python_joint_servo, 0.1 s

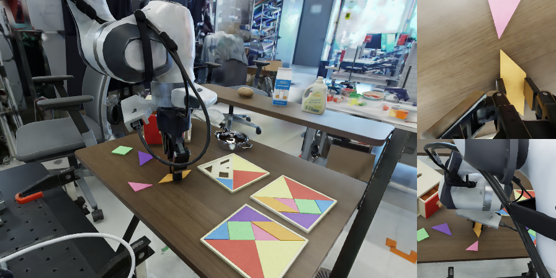R joints 16 35 -10 -126 14 161 17, 538 40 13, 0 -1 -100, 38 93 0, 28. Camera 249 -348 318, 65 64 -41, 71 -70 4
arm.servo_j([0.274, 0.615, -0.169, -2.198, 0.246, 2.816, 0.290])
arm.gripper.move(0.028)

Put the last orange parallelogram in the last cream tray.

arm.servo_j([0.274, 0.601, -0.172, -2.201, 0.244, 2.797, 0.288])
arm.gripper.move(0.000)
